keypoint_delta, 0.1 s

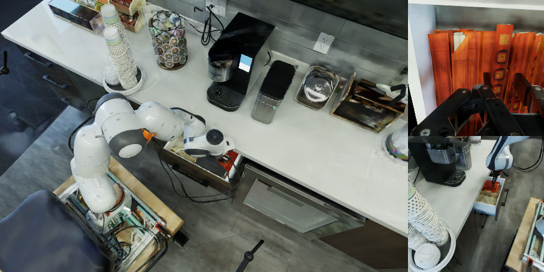R 73 1272 529, 8 99 12, -89 1 46, 34. Camera 1198, 1 89 46, 100 -1 0

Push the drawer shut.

R489453494496502498498500501
